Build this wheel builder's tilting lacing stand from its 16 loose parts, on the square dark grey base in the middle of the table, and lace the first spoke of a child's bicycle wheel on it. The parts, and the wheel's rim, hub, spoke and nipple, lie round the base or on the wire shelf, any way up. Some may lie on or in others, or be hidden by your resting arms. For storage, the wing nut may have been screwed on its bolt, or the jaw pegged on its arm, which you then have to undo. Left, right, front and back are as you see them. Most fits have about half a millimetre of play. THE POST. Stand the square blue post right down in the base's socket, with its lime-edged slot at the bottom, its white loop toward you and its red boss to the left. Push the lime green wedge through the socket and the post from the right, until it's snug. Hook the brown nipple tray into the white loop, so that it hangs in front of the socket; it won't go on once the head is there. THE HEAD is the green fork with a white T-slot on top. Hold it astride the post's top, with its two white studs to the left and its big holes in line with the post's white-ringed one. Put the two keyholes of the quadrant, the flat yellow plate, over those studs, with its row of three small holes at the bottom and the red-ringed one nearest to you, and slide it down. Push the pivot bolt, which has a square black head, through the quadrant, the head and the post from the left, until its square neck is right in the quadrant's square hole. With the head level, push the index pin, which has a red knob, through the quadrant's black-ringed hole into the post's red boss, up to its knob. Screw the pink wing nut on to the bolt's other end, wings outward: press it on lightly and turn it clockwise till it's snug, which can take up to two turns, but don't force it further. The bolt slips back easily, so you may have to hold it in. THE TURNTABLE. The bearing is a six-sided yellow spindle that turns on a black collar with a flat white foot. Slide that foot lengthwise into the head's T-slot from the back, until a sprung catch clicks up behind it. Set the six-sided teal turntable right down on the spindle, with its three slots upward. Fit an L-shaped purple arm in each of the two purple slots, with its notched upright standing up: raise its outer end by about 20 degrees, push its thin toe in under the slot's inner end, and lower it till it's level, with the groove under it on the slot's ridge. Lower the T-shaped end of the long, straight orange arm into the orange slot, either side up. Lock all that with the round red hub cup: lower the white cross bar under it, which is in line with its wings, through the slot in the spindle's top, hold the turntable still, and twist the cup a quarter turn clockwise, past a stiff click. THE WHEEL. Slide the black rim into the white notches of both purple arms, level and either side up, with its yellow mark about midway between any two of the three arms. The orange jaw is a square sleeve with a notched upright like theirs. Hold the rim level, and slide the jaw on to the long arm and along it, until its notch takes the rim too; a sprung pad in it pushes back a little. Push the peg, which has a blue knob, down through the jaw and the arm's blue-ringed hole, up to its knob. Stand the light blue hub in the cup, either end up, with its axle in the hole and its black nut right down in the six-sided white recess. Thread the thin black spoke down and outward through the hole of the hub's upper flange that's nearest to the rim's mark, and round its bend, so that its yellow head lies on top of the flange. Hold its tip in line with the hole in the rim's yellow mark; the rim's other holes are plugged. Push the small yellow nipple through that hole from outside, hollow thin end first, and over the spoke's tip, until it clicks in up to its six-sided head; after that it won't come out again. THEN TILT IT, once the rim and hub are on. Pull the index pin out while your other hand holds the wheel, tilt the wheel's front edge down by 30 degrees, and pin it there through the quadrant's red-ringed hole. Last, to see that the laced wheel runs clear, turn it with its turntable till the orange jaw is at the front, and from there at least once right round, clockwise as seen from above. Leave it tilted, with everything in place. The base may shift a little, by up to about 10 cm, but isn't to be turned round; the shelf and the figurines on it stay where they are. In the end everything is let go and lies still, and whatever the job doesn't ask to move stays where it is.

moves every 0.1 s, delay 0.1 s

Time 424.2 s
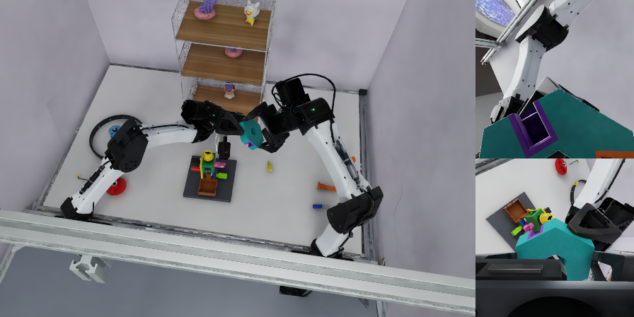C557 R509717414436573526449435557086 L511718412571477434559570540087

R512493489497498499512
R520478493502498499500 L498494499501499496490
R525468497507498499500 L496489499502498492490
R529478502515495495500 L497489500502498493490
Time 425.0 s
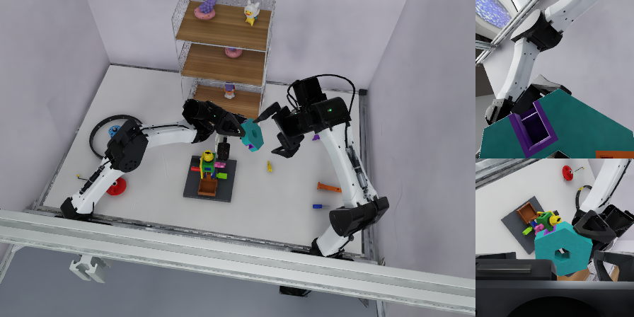C557 R519712406437574523445436555097 L512720412572480433555574537087

R533509506531486482500 L508482514478494515490
R533513508531486481500 L507479514477494517490
R532513510531486480500 L507479514477494517490
R532515511531486479500 L507481515476493517490
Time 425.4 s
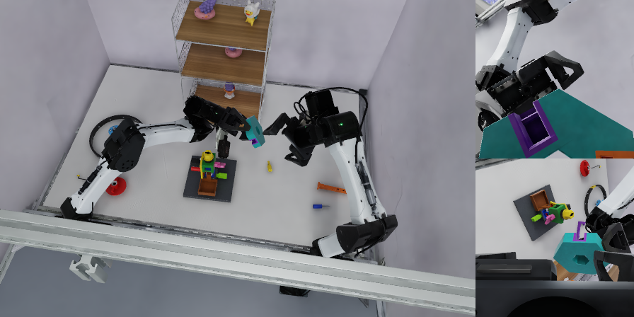C557 R527715401441576529433434536097 L514719415577480439543587525087

R531516511531485478500 L507486516476493518490
R529520515530485476500 L506492516476493519490
R527523518530485475500 L505493516476493519490
R523528523528485473500 L503494515476493519490
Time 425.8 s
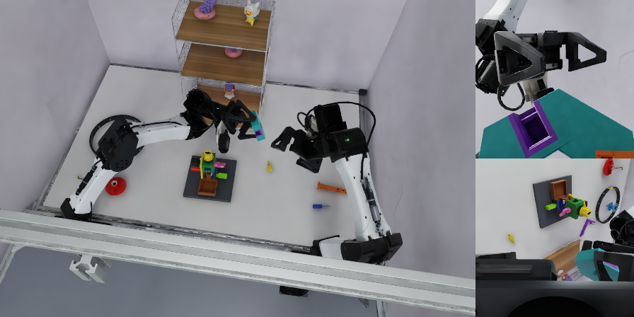C557 R534722398448577536421440515097 L516717418583482448526596508087

R521532527528485471500 L502494515477492518490
R519534527526485471500 L500495515477492518490
R516535525525485472500 L499497514477492518490
R516534522524485473500 L497499514477492518490
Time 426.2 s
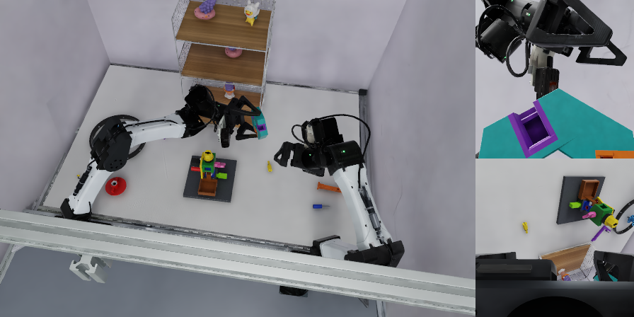C557 R538734399458581541411456495097 L517718421589488457508599489087

R516533521524485473500 L495501513478492518490
R517533520523485473500 L493502512478492518490
R517534519522485473500 L492502511479492518490
R517535516520486474500 L490503510479492517490
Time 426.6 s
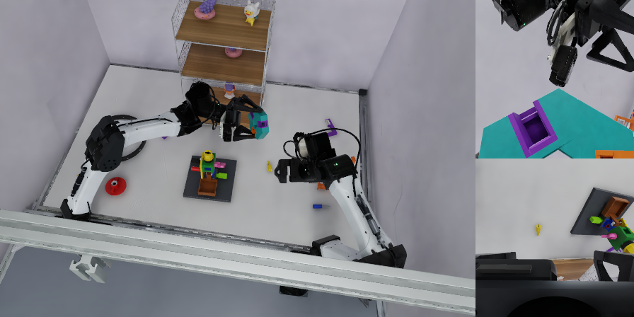C557 R540749398468583545406477476097 L517721424594499466489593466087

R517536513518486475500 L488503510479492517490
R514522515516490480500 L489501508484494512490
R511510516513494486500 L488502507485494512490
R507499516511498492500 L487503506484494512490
